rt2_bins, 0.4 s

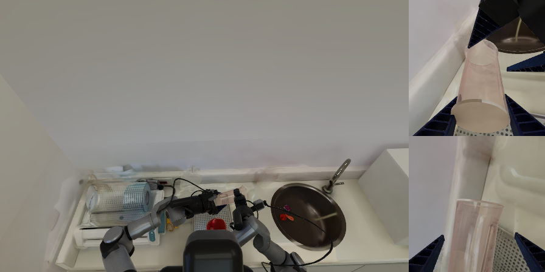R 452 -180 154, 82 -12 -56, -57 -24 -78, 99. L 448 -94 155, 37 -85 -38, -93 -32 -19, 61. Camera -86 -21 1191, 69 1 -72, -2 -100 -3

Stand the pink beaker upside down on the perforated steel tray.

0 126 115 127 126 134 131 9 131 141 134 155 129 114 122
